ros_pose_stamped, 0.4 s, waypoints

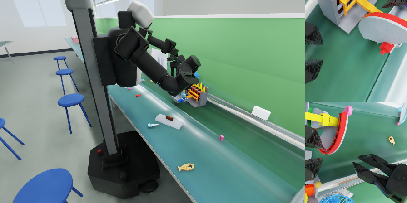R 460 88 183, 10 71 -69, 94 16 30, 18. L 477 237 139, -1 -26 -97, -71 68 -18, 25. Camera -78 -940 647, 23 83 -51, 96 -27 0
right_pose: {position: {x: 0.4602, y: 0.0880, z: 0.1832}, orientation: {x: -0.550, y: -0.738, z: -0.344, w: 0.186}}
right_gripper: {position: 0.0183}
left_pose: {position: {x: 0.4766, y: 0.2374, z: 0.1389}, orientation: {x: 0.379, y: -0.916, z: 0.120, w: 0.055}}
left_gripper: {position: 0.0248}

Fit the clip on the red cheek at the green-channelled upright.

right_pose: {position: {x: 0.4612, y: 0.0875, z: 0.1880}, orientation: {x: -0.549, y: -0.738, z: -0.345, w: 0.185}}
right_gripper: {position: 0.0190}
left_pose: {position: {x: 0.3809, y: 0.3378, z: 0.1031}, orientation: {x: 0.314, y: -0.949, z: 0.014, w: 0.041}}
left_gripper: {position: 0.0243}
